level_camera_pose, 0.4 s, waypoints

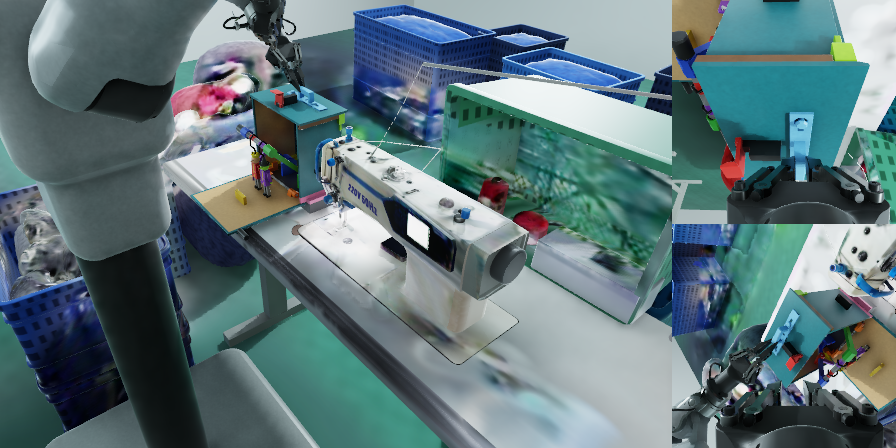R -112 259 963, 0 69 73, -23 71 -67, 25. L -85 437 1198, 43 70 -57, 79 0 61, 13. Camera 711, 0 58 82, 100 0 0
R472565491500569573477571433025 L479609549543570443579500561013

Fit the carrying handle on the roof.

R472565491500569573477571433026 L477609552543570443579500561006
